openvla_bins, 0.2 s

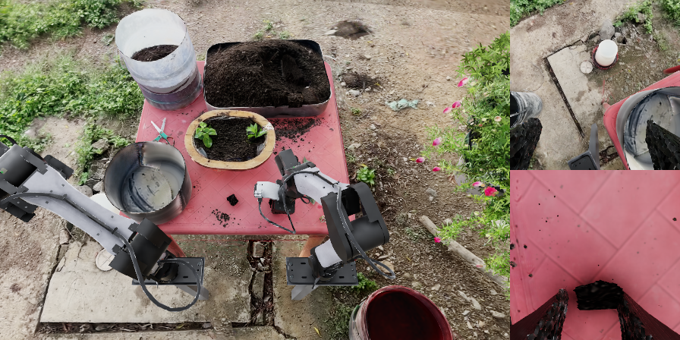R 69 118 1008, -28 44 85, 10 -87 49, 46. L -498 50 714, -43 20 88, 48 -77 41, 94. Camera 962, -1 -47 -88

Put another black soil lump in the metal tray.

128 129 127 126 128 128 107 128 128 128 128 128 128 255
